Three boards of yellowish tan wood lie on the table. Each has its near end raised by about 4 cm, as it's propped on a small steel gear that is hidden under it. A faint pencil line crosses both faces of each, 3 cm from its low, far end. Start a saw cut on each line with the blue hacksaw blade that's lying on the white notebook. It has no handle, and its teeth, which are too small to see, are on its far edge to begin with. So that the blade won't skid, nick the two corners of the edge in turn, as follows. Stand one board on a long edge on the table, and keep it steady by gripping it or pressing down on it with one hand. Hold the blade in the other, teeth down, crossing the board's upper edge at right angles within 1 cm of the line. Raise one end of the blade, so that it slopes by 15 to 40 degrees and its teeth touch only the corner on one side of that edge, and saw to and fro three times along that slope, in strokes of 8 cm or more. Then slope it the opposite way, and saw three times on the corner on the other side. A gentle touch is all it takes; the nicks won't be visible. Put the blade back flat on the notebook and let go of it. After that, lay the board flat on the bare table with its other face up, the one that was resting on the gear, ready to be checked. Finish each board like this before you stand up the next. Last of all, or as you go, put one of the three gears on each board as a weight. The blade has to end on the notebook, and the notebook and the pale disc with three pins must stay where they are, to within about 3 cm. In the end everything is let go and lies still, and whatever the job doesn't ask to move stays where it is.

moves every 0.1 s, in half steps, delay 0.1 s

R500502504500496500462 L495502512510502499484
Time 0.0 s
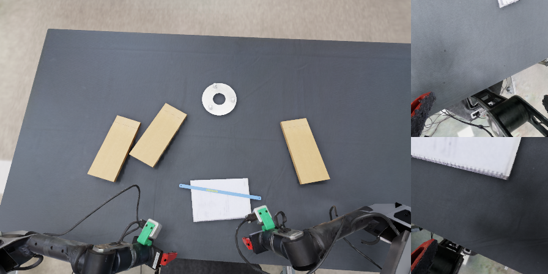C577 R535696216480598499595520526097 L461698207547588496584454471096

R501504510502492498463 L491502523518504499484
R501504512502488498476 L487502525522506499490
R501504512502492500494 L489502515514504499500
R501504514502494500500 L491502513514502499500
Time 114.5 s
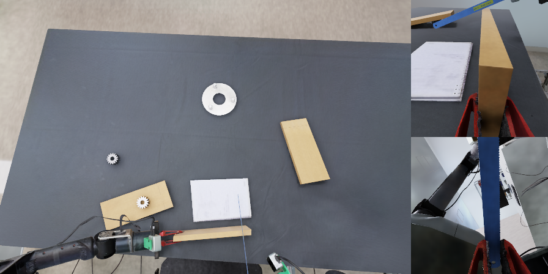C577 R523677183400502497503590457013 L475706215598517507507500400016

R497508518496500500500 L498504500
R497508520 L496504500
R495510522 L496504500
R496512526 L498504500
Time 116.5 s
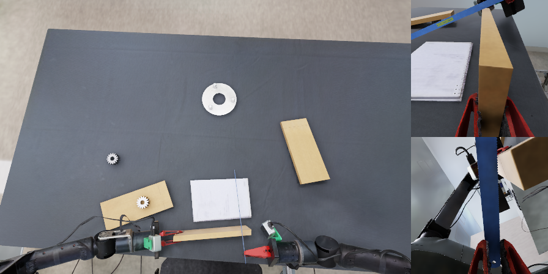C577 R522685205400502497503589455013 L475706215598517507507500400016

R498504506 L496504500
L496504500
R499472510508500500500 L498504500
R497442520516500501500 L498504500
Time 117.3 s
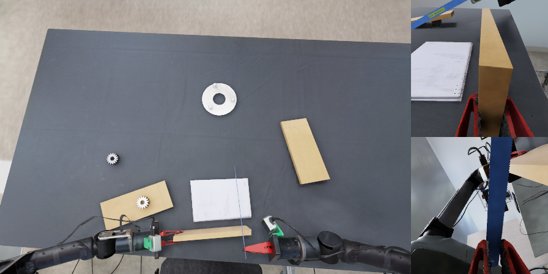C577 R521679209400502497503592461012 L475706215598517507507500400016

L498504500
L498504500
L498504500
L498504500
R502496508510488495490 L496504500
R505494514521478489490 L496504500
R508496526531474484488 L498504500
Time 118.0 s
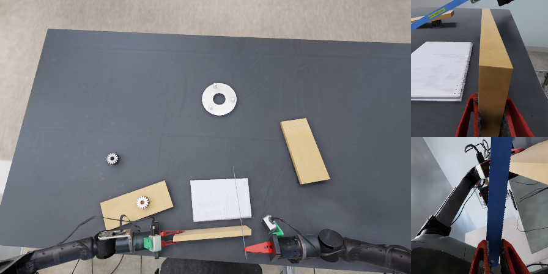C577 R521679209400505492508593463012 L475706215598517507507500400016

R508498528531476484489 L498504500
R508500530531476482489 L498504500
R510504529529476482490 L496504500
R508504532531474482490 L498504500
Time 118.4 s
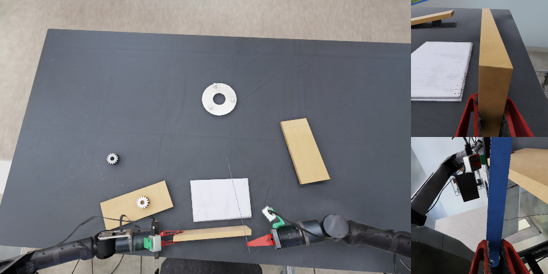C577 R524679213405520477524596484012 L475706215598517507507500400016

R508506532531474482490 L498504500
R508506532531474482490 L498504500
R508508530529476482490 L498504500
R506508530529476482490 L496504500
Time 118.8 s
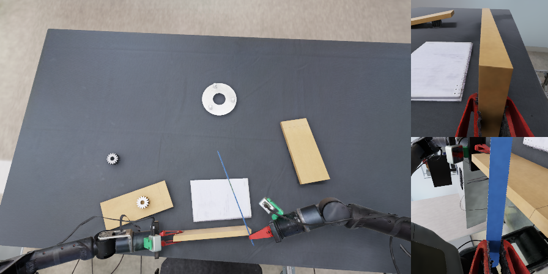C577 R526681217414538467538592508012 L475706215598517507507500400016

R506510530529474480490 L498504500
R506512532527474480490 L498504500
R506514530527474482490 L498504500
R501508520517484491490 L498504500
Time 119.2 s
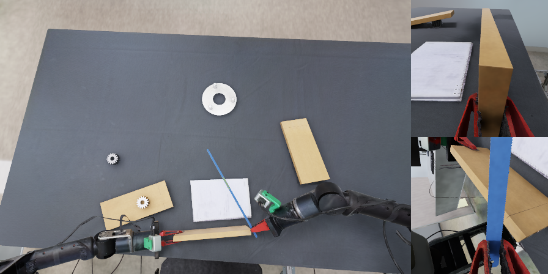C577 R529683222427556461546583532012 L475706215598517507507500400016

R501510520517486491490 L496504500
R507518522521482485490 L496504500
R503512520517484489490 L498504500
R501510518515484489490 L498504500
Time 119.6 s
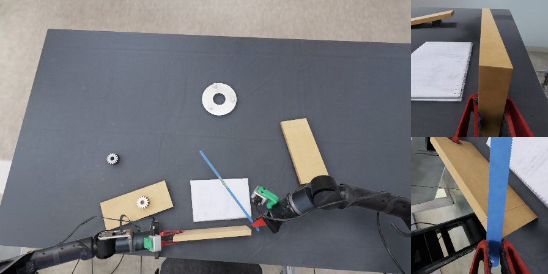C577 R530686226437567461549573548012 L475706215598517507507500400016

R507518522519480485490 L498504500
R503514520517484489490 L496504500
R499514520517484489490 L498504500
R505520520519482487490 L498504500
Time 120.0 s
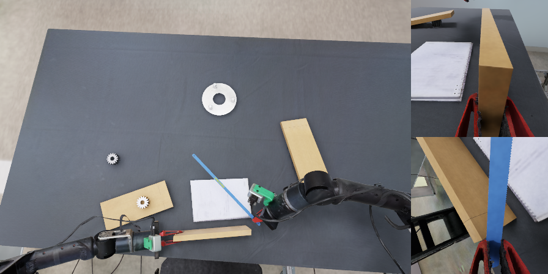C577 R532690229448577464549562562012 L475706215598517507507500400016

R501518518517482489490 L498504500
R501518516515482489490 L496504500
R503522520517482487490 L498504500
R501520520517482489490 L498504500
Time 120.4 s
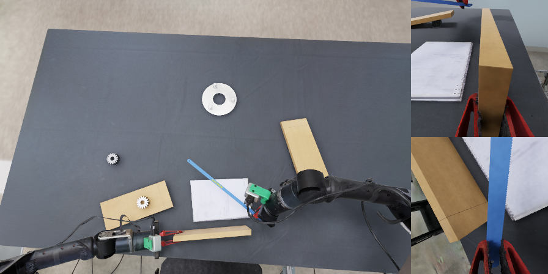C577 R534694232460586468546549574012 L475706215598517507507500400016

R501520518517482489490 L498504500
R503522520517482489490 L496504500
R503524518517482489490 L496504500
R503526516517482487490 L498504500
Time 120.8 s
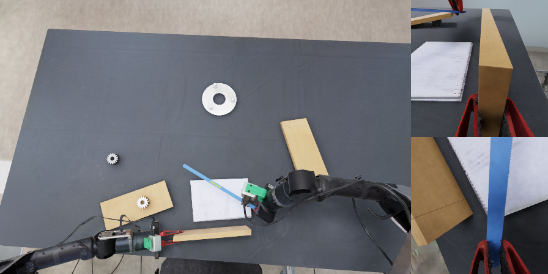C577 R535697236469592474541537583012 L475706215598517507507500400016

R501526514517482487490 L498504500
R501528512515482489490 L498504500
R498518504510488493490 L498504500
R498518504508488494490 L496504500
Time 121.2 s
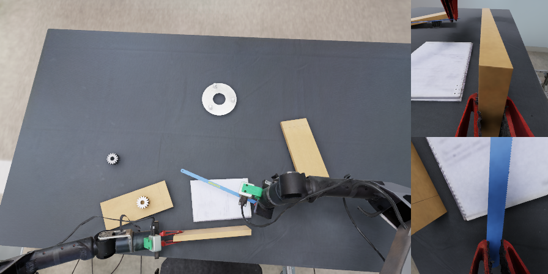C577 R537702240480597483534523591012 L475706215598517507507500400016

R501524510513484491490 L496504500
R501528512515482489490 L498504500
R498520504508488494490 L498504500
R496520504508490494490 L498504500
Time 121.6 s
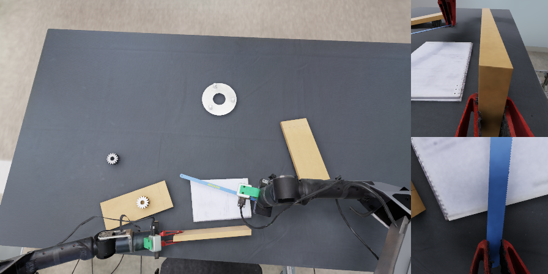C577 R538706243487599490528513595012 L475706215598517507507500400016

R501526510511488491490 L498504500
R500526508511486491490 L496504500
R498528504508488494490 L498504500
R498530504508490494490 L498504500
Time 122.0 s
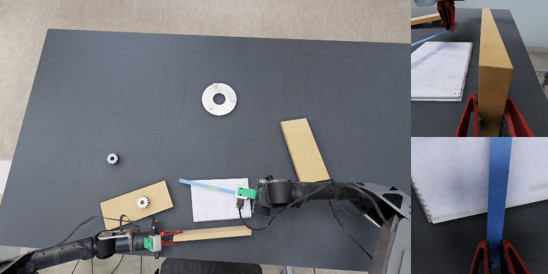C577 R539710245494600498519504598012 L475706215598517507507500400016

R498526502506494496490 L498504500
R496526498 L496504500
R498526498500498498490 L496504500
R498524498 L498504500
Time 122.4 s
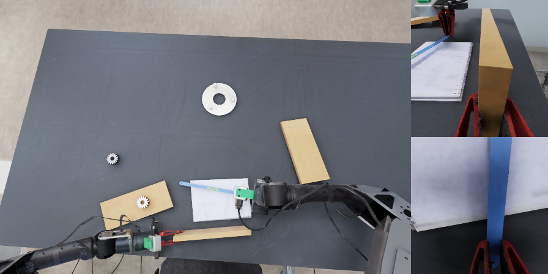C577 R539715246496600501517500599012 L475706215598517507507500400016

R496514496500498500529 L498504500
R498506498500498500529 L498504500
R498504498500498500522 L496504500
R498504498500498500505 L496504500
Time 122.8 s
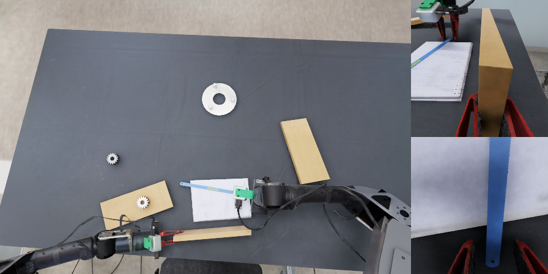C577 R539716246497600501517500599036 L475706215598517507507500400016

R498504496 L498504500
R498504496 L498504500
L498504500
L496504500
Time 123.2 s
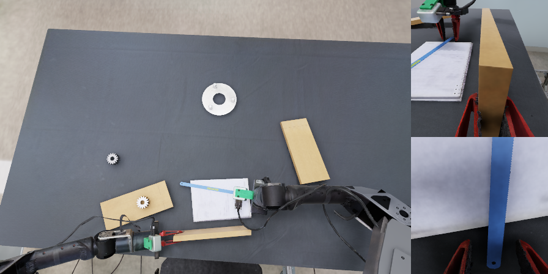C577 R539716246496600501516500599039 L475706215598517507507500400016

L496504500
R500458500 L498504500
R500416500 L498504500
R500430508 L498504500
R503468514 L496504500
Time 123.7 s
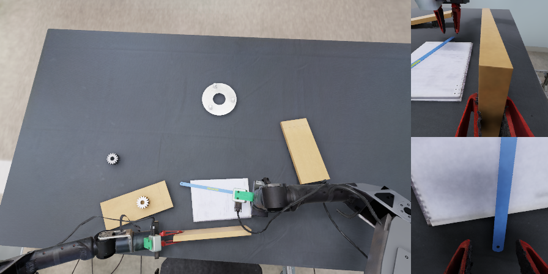C577 R538708245496600500515500599039 L475706215598517507507500400016

R506496502 L496504500
R506498500 L498504500
R506498502 L498504500
R506498502 L498504500
L496504500
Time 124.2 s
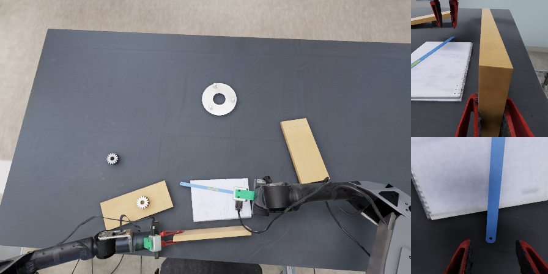C577 R538706246496600501515500599039 L475706215598517507507500400016

L496504500
L498504500
L498504500
L498504500
L490472507504500504490
L483442511508500506490
L467422524517498509490
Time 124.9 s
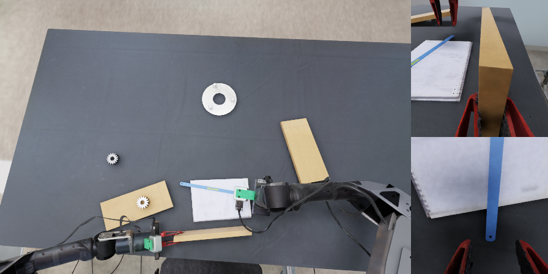C577 R538706246496600501515500599039 L475705215598520507508500400016

L458414535523496509490
L452416541529496510490
L449422543533496512490
L443432548535494516490
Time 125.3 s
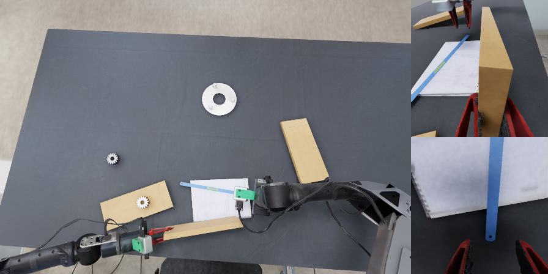C577 R538706246496600501515500599039 L465694222594531517513515402016

L443438546535494516490
L464450530525498511490
L466452530525498511490
L460448537529496514490
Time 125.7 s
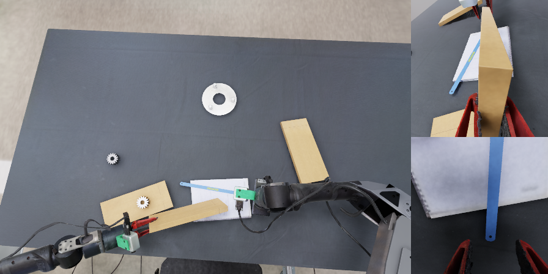C577 R538706246496600501515500599039 L456690229588538528516531406016

L472452528523498509490
L468454532523496511490
L464450538527494514490
L474454528521496509490
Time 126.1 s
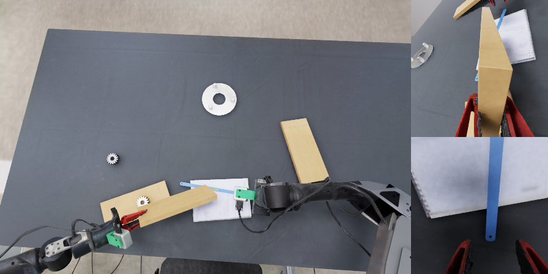C577 R538706246496600501515500599039 L448686235582542538516547413016

L472456532523496511490
L468454540531496514490
L480458531523498509490
L476462536523496511490
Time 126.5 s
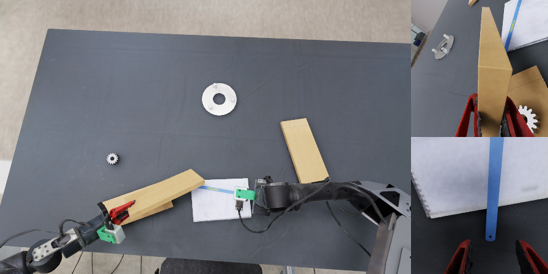C577 R538706246496600501515500599039 L440682242574545550516560422016

L473460546529494514490
L484464535525498511490
L484468539523498511490
L481470551529496514490
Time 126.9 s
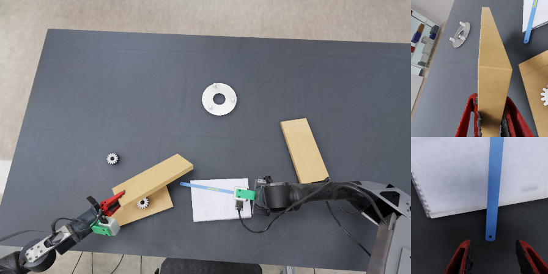C577 R538706246496600501515500599039 L433679250566545560513572432016

L485472545525498511490
L493480549523498511490
L500484558527498514490
L503482552525498511490
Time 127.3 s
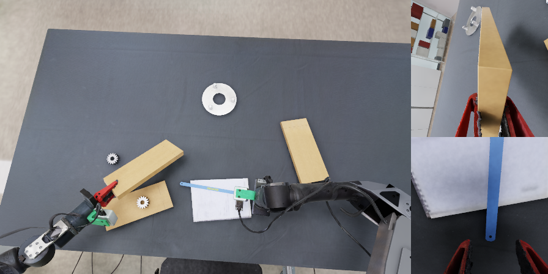C577 R538706246496600501515500599039 L426679260556542571508583445016

L513488553523500509490
L518496563527500510490
L520498563525500509490
L530506560523500509490
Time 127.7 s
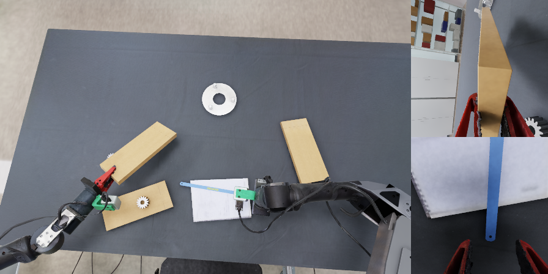C577 R538706246496600501515500599039 L424681272548537580503590457016

L538512560523500509490
L540516564523500509490
L546520561521500509490
L552524559521498509490
